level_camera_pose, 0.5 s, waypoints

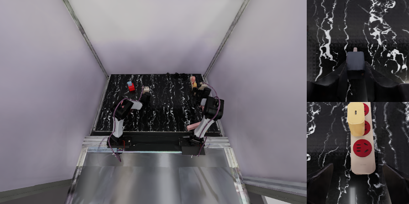R 425 910 643, 2 42 91, 100 3 -3, 86. L -89 936 616, 0 45 89, 100 1 0, 27. Camera 964, -1 86 50, 100 2 0
R606727411502542591600503497086 L478734404500545589600501500027

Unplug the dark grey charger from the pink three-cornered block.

R606723412502537593600501498088 L478734404500546589600501499000
